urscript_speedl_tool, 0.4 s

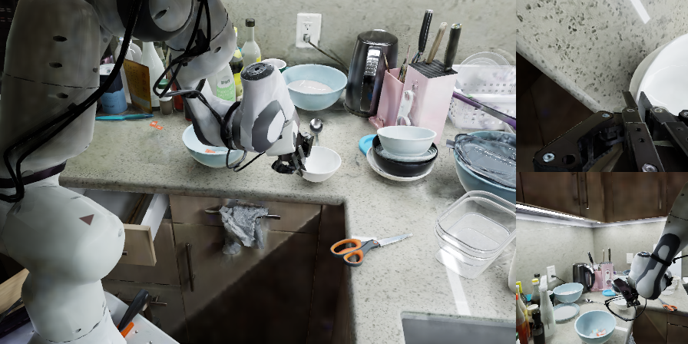R 107 710 957, 30 91 27, 68 -41 61, 5. Camera 766, 0 60 80, 100 0 0

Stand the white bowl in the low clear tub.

speedl(in_tool([-0.001, 0.001, 0.000, 0.00, 0.00, -0.01]), a=5)
rq_move(255)
